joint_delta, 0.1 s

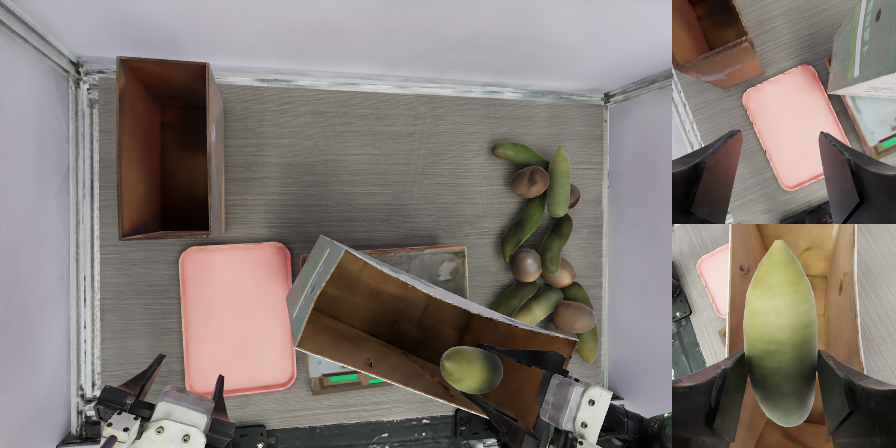R joints 31 90 119 -67 -31 -16, 267 -52 389, 31 79 -52, 91 -41 -9, 55. L joints 7 78 114 -79 23 20, 284 290 381, 71 -29 -64, -38 -93 0, 65. Camera 455 204 852, -1 -17 -99, 0 -99 17

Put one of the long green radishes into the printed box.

R525503427582552469460 L500500500500500500501
